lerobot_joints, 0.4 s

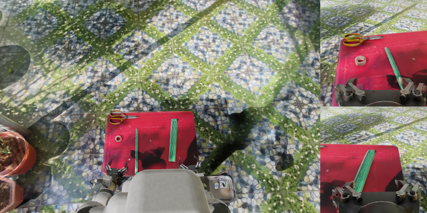R joints -113 73 27 124 12 -15 4, 299 -194 131, 81 14 -57, 14 -99 -3, 88. L joints 113 -72 -27 -123 -13 16 -3, 291 208 113, 79 -13 -60, -15 -99 2, 88. Camera 59 -16 1387, 42 -2 -91, -2 -100 1
{"right_j1.pos": -113.2, "right_j2.pos": 73.2, "right_j3.pos": 26.8, "right_j4.pos": 123.8, "right_j5.pos": 11.5, "right_j6.pos": -15.0, "right_j7.pos": 3.9, "right_grip.pos": 100, "left_j1.pos": 112.7, "left_j2.pos": -71.6, "left_j3.pos": -26.9, "left_j4.pos": -123.1, "left_j5.pos": -13.2, "left_j6.pos": 15.8, "left_j7.pos": -3.4, "left_grip.pos": 100}

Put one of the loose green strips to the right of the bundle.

{"right_j1.pos": -104.5, "right_j2.pos": 74.6, "right_j3.pos": 26.4, "right_j4.pos": 124.6, "right_j5.pos": 15.7, "right_j6.pos": -32.4, "right_j7.pos": 4.7, "right_grip.pos": 42, "left_j1.pos": 112.7, "left_j2.pos": -71.6, "left_j3.pos": -26.9, "left_j4.pos": -123.1, "left_j5.pos": -13.2, "left_j6.pos": 15.8, "left_j7.pos": -3.4, "left_grip.pos": 100}
